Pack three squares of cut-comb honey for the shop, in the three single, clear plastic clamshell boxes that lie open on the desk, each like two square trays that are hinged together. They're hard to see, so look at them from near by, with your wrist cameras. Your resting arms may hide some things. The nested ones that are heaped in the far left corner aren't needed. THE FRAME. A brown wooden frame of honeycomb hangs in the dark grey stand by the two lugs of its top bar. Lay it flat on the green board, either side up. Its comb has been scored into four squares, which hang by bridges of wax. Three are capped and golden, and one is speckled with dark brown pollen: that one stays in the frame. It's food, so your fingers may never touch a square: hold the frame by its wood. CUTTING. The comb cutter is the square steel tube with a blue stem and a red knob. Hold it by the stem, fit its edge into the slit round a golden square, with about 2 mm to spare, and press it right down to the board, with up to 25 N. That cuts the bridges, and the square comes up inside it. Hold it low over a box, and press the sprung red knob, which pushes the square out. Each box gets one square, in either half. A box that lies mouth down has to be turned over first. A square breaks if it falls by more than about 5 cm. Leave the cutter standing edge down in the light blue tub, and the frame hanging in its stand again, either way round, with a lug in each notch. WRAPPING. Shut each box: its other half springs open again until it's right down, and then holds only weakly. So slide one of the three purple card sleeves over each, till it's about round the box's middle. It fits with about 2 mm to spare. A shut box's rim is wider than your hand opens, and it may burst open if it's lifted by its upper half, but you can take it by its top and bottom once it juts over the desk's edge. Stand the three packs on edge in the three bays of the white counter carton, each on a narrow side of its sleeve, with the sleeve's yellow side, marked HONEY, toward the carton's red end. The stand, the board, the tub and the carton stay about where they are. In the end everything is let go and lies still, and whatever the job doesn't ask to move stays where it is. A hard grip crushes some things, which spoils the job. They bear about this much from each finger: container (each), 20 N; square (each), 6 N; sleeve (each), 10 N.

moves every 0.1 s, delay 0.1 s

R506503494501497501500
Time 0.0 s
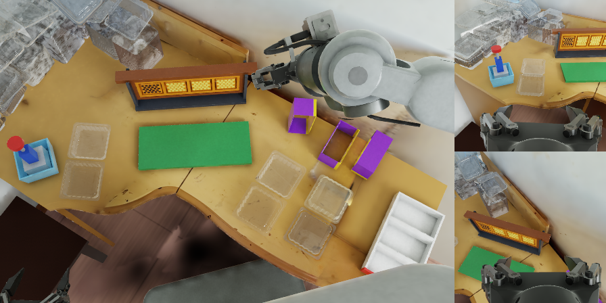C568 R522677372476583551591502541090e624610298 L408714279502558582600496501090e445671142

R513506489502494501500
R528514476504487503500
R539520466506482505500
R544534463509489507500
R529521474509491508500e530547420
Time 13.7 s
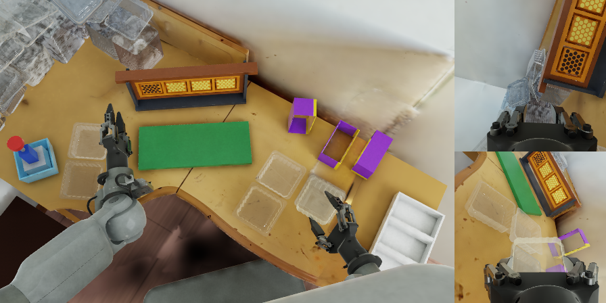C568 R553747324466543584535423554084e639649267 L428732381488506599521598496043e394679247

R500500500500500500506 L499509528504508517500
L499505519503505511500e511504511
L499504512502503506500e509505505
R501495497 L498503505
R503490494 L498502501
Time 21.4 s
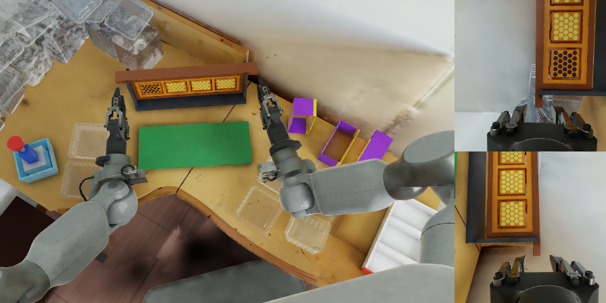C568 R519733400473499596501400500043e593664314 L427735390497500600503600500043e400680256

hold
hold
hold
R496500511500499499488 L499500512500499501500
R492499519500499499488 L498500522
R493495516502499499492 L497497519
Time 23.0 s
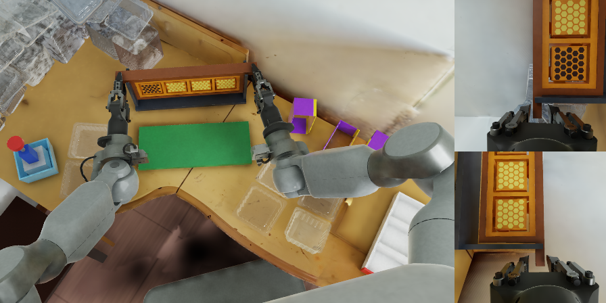C568 R515734411473500596500400499031e585663317 L427735403496501600501600499030e408681264

R498498506 L498498506e505503501
R499498503500500500469 L497500502500499499470
R499498501500500500469 L499501500500500500470
R499498501500500500481 L499500500500500500481
R500500500500500500487 L499500500500500500486
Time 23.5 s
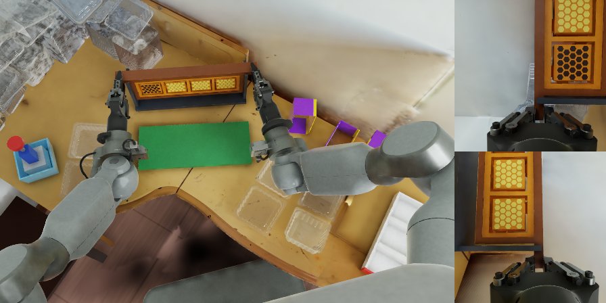C568 R514733413473499596500400499014e584663318 L426735405496501600502600500014e409681265

R500500500500500500487 L500500500500500500486
R500500500500500500487 L500499500500500500486
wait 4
R500491500 L500490500
R500481500 L500481501
R500478494 L501478495
R501478488 L502478489
R502487478 L503487478
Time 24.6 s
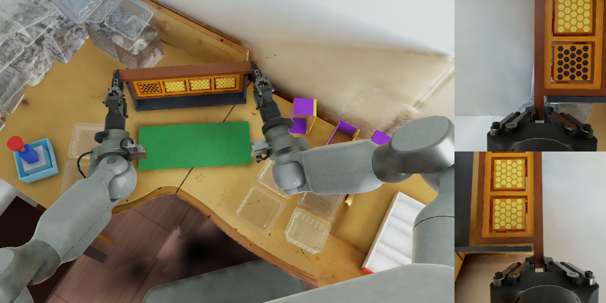C568 R514729411473501596500400501014e587659318 L426730403496502600502600498014e404679262

R502492472e509495499 L503493472
R502499475496500500490e509489501 L503500475496500499490
R501503481491500500490 L503504481491500499490e483494485
R501501489487500500490 L503502490487500499490e484489491
R502503494485500500490 L502503494485500499490
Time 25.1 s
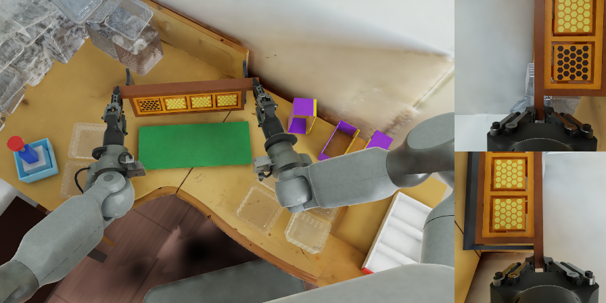C568 R515731399473512596499401512014e592654318 L427732391496513599502599487014e395676254

R502501496485500500490e506464508 L502501496485500499490
R501501496484501500490e502462509 L502501496484501499490
R500501496484500499490 L501503496484500499490
R500500497485500500490 L502501497484500499490e495485507
R502501498485500500490 L502502497484501499490e497487508
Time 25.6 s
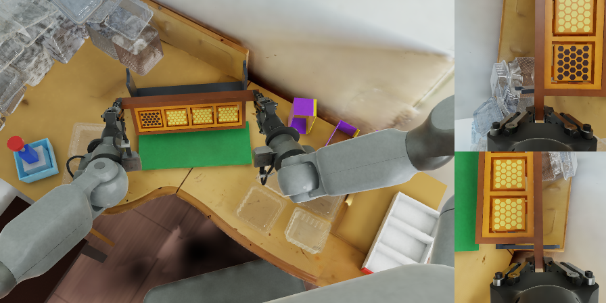C568 R516738395474543586497410544014e595639321 L428738386497545589505589455014e390667256

R501501498484500500490e496464505 L501502497484500499490
R501500499485500500490e492463506 L501502498485500499490
R500500499485500499490 L500503499485500500490
R499503498484500499490 L500504498484500500490
R499503499485500499490 L499504499484500500490
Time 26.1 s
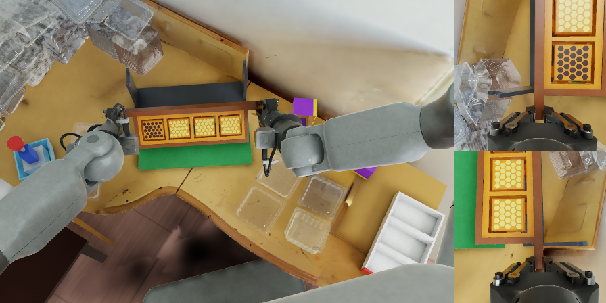C568 R517744390476570567496430572014e594624322 L429744382499572569507569428014e390660262

R499503499485500499490e488477504 L499504499484500499490
R499504499484500500490e485478505 L498505498484500499490e513494519
R499503500484500500490 L498505498484500500490e516495520
R499503501485500499490 L499505500484499500490
R499504500485500499490 L498505500484499500490
